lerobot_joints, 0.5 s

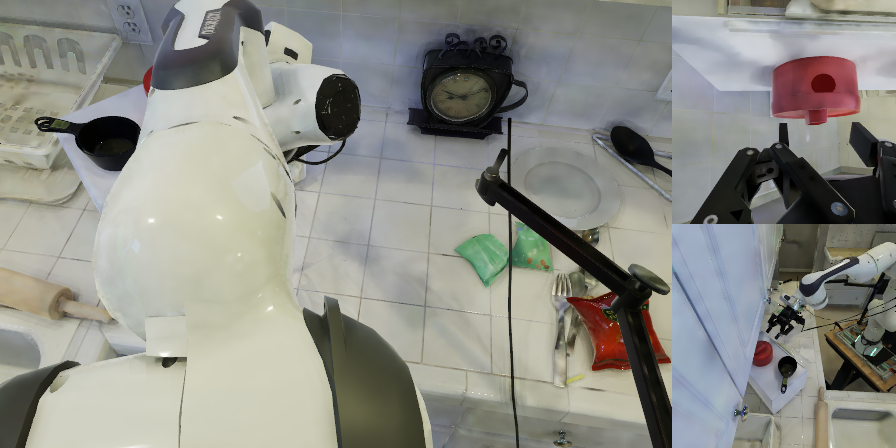R joints -20 4 4 -116 85 151 -100, 704 -145 291, 84 26 -48, -29 96 1, 61. Camera 18 -66 840, 55 -23 -80, -38 -92 0
{"j1.pos": -19.6, "j2.pos": 4.0, "j3.pos": 3.9, "j4.pos": -116.0, "j5.pos": 85.0, "j6.pos": 151.2, "j7.pos": -99.9, "grip.pos": 69}

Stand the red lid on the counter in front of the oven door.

{"j1.pos": -19.6, "j2.pos": 5.1, "j3.pos": 4.4, "j4.pos": -115.1, "j5.pos": 91.7, "j6.pos": 149.4, "j7.pos": -106.9, "grip.pos": 69}
